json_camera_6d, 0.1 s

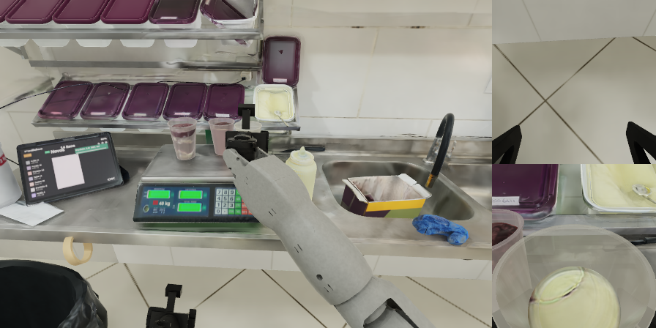R 6 -70 720, 7 -23 97, 100 4 -6, 70. L -217 461 754, -4 19 98, 99 10 2, 89. Base. Camera 466, 0 -88 -48
{"right": {"position": [0.006, -0.070, 0.720], "rotation": [0.024, -0.972, -0.233, 0.997, 0.039, -0.060], "gripper": 0.070}, "left": {"position": [-0.217, 0.461, 0.754], "rotation": [0.098, -0.976, 0.194, 0.994, 0.104, 0.018], "gripper": 0.089}, "base": [0.000, 0.000, 0.000]}

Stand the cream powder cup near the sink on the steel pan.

{"right": {"position": [0.006, -0.067, 0.721], "rotation": [0.027, -0.971, -0.236, 0.997, 0.043, -0.061], "gripper": 0.065}, "left": {"position": [-0.216, 0.461, 0.754], "rotation": [0.098, -0.976, 0.194, 0.994, 0.104, 0.019], "gripper": 0.089}, "base": [0.000, 0.000, 0.000]}
